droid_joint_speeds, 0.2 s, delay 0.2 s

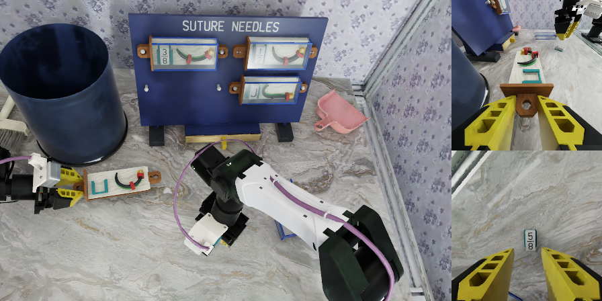R joints 38 109 81 -65 -12 -104, 248 -71 62, -17 12 -98, 63 78 -1, 38. L joints 15 122 72 -55 69 106, 359 247 56, 17 -92 -35, -98 -18 1, 28. Camera -1 2 841, 51 -11 -85, -4 -99 11

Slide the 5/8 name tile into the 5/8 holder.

[-0.01, 0.05, -0.08, 0.12, -0.01, -0.04, 0.57, 0.00, 0.00, 0.00, 0.00, 0.00, 0.00, 0.85]
